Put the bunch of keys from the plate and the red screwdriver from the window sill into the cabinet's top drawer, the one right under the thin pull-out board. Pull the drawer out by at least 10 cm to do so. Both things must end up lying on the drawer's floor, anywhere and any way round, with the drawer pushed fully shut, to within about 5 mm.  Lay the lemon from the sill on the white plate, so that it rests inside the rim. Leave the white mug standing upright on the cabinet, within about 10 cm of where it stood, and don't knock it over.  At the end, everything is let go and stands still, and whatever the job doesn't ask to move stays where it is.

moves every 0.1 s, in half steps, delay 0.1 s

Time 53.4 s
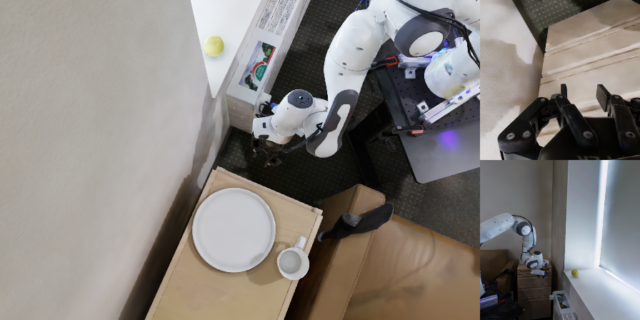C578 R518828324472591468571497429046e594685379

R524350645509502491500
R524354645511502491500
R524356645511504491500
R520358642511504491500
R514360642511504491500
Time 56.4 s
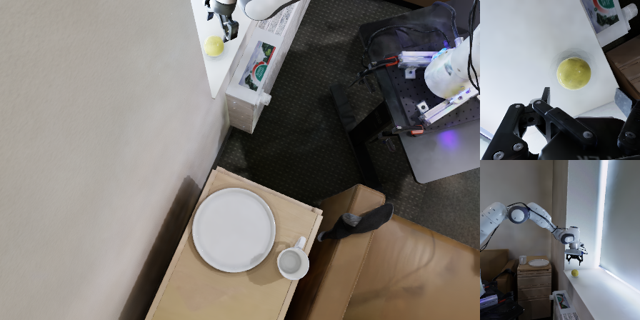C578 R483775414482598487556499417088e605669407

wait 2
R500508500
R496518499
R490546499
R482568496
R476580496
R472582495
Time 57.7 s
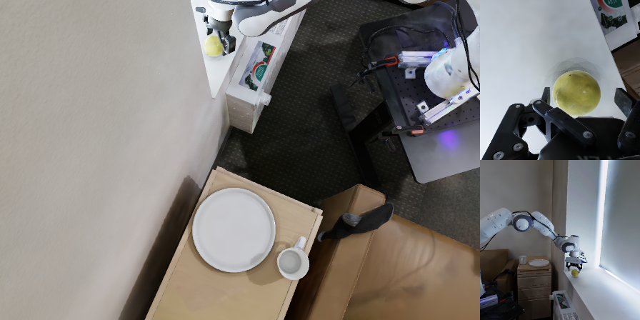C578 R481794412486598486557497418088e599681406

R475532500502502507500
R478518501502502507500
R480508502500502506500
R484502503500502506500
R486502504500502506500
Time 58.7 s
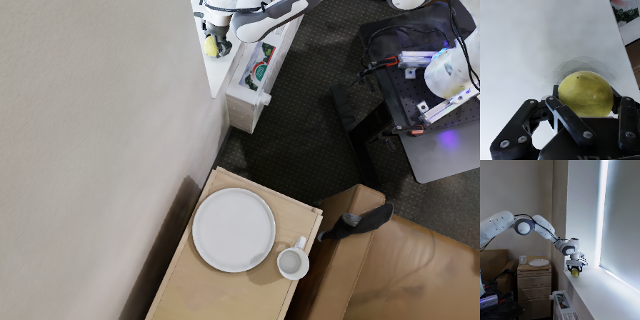C578 R478799412483598487557499418064e597686406

R500506500499500502460
R500504500499500502460
R500504500500500500460
R503504499
R503504499
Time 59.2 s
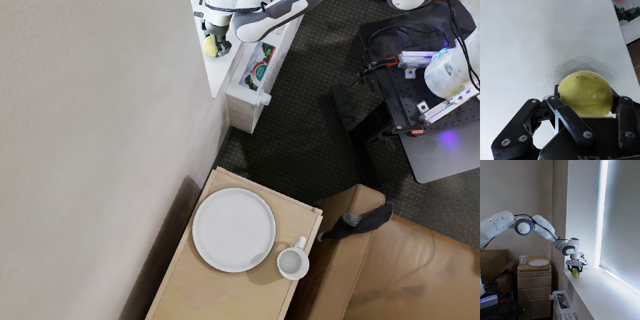C578 R477799412482598487557500418062e597685406

R503504499
R503504499
R503504499
R503504499
R503504499
R503504499
R503504499
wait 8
R503492499
R503482499
R507452498
R511424497
R533386484
R555356468
R598362433
R635382404
R664416380497504497490
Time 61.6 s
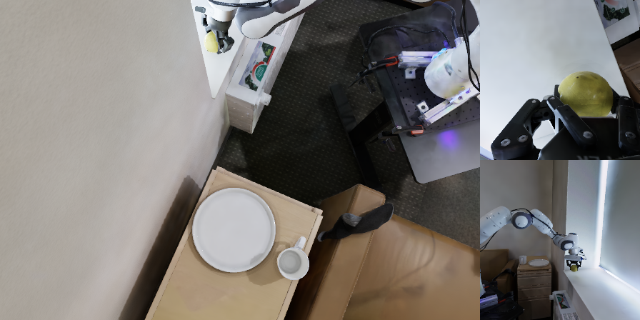C578 R481786408481597488559501419063e601674404

R681440373497506497490
R680452364497508497490
R673454361499508497490
R647454351501508498490
R624454341501508498490
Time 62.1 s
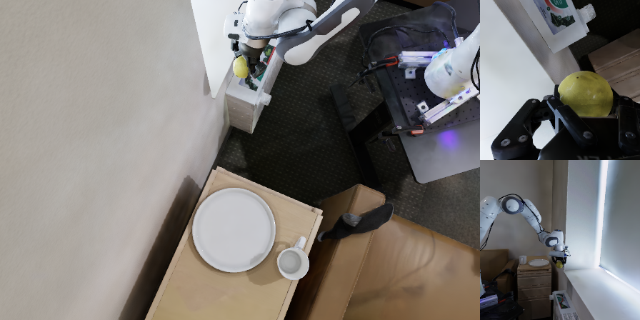C578 R505782383482597486560499420063e614654396

R588458331500508500490
R559462328500508500490
R525468329500508500490
R500474334502508501490
R478478339502508501490
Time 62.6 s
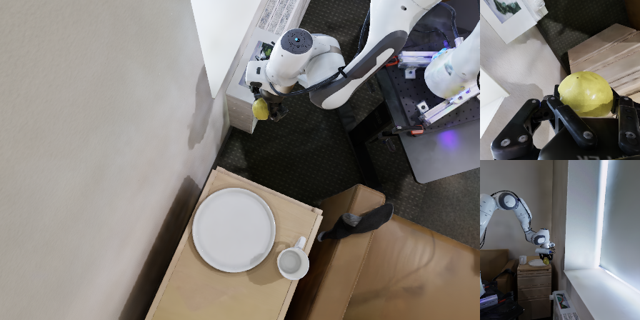C578 R519781348483597485559498419063e619649382

R459484337501508503490
R449490336502506501490
R445494334504506499490
R444496332505506497490
R443494329505506497490e456578424
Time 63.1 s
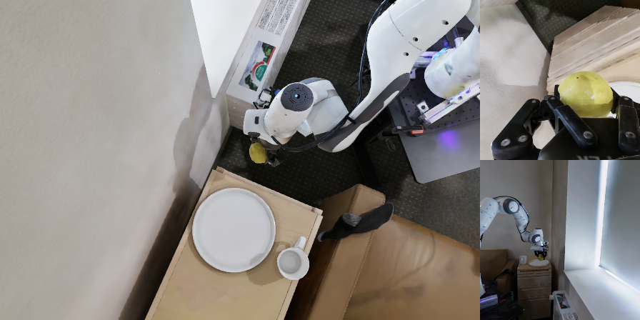C578 R515781314481597484559498419063e615655368

R441492329505508497490e457588420
R439492328505508497490
R440500337503508497490
R442510346503508499490
R447530381504508499490
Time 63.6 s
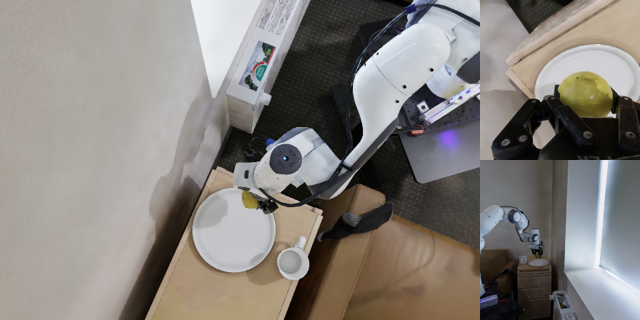C578 R510784281482597485559498420062e608671354

R451546412504508499490
R459560446504508499490
R463564467504508499490
R469560485504508499490
R473552491504508501490
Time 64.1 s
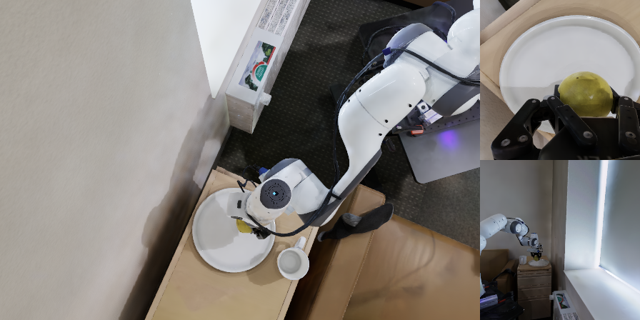C578 R506798266483597485559497419062e604690344

R478530495504506501490
R478512495503506503490
R479496493503506503490
R484502497504506501490
R485502499504506501490
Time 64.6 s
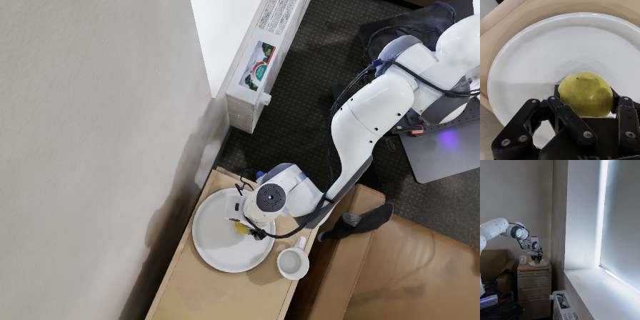C578 R505807265483597485559498419062e602698343

R487502500504506501490
R489502503504506501490
R491500503504506499490
R491500503504506499526
R490500505504506499526
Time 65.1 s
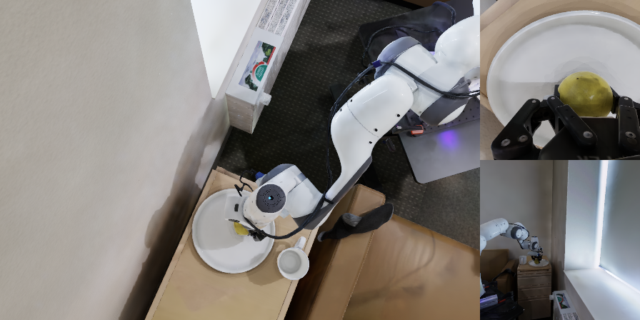C578 R504807265483597484559498419062e602700342

R492500506504506499526
R491496503504506499519
R491486501504506501509
R496480499
R500482500
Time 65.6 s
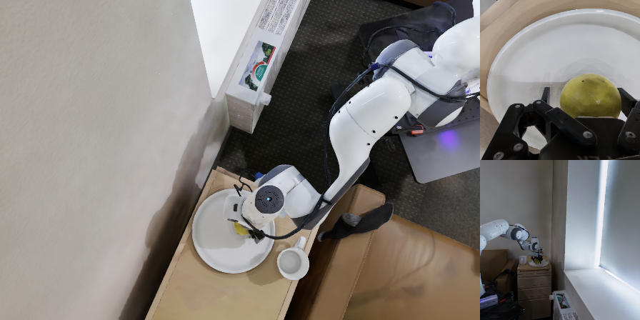C578 R503809265482597486557498418089e602702342

R503490503
R504494506
R504498508
R504498506
R505496504
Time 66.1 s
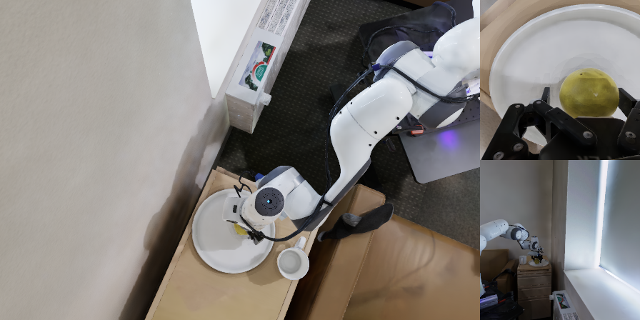C578 R502807265482597487556500417089e602702341

R505496504
R505498504
R506500502
R505500504
R503500503
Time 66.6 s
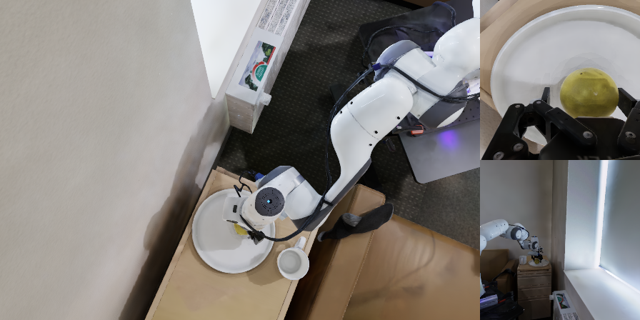C578 R502807265482597487556500417089e603702341

hold
hold
hold
hold
hold
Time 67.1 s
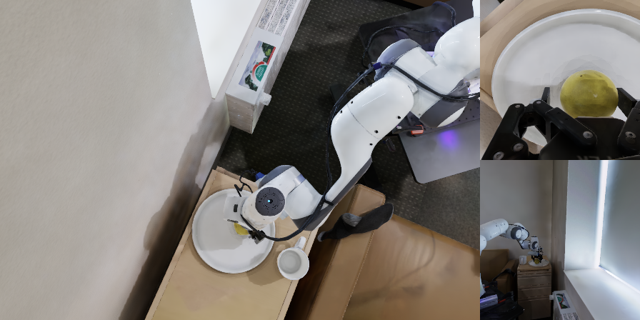C578 R503807266482598487556500417089e603700342

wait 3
R501490498
R504480499
R509450503
R516424508
R524396516
R534380526
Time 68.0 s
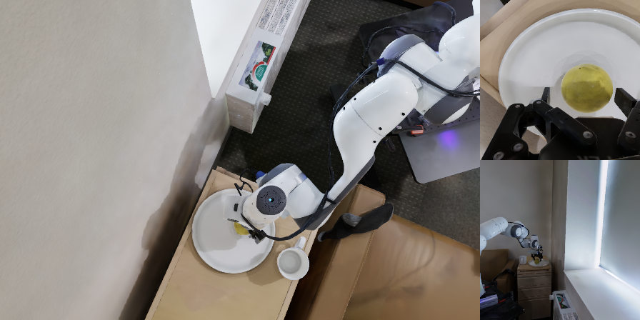C578 R503800266481597487557500418089e603694343

R552376547
R570380568
R588388590
R600392605
R599406600
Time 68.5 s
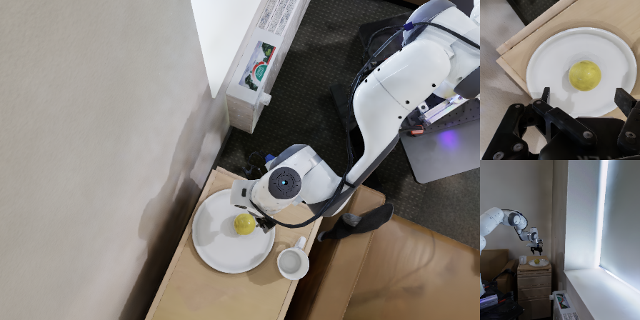C578 R509778276481597488556501417089e609672350

R594418590
R576440563
R557458538494496498500
R536476512492496499500
R518488496492496499500
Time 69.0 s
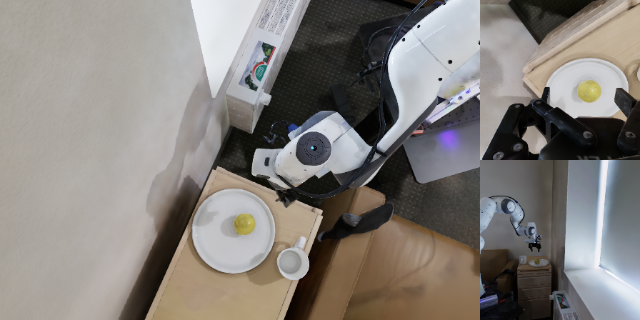C578 R522765291482598491555503416089e620652360

R506494487492496499500
R499496483492496499500
R494494479491496501500
R492492479491496501500
R493494483492496499500
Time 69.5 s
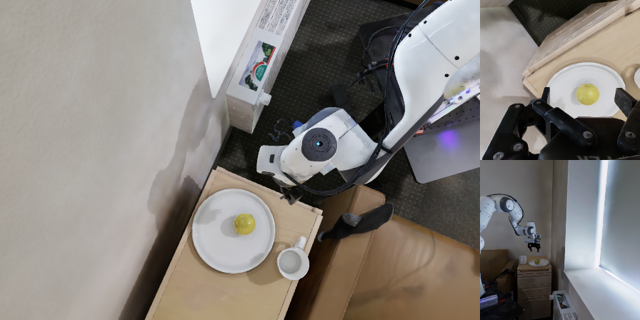C578 R524765292482598490555502417089e622650361

R495496490
R496498494
R495500496
R497500495
R497500495
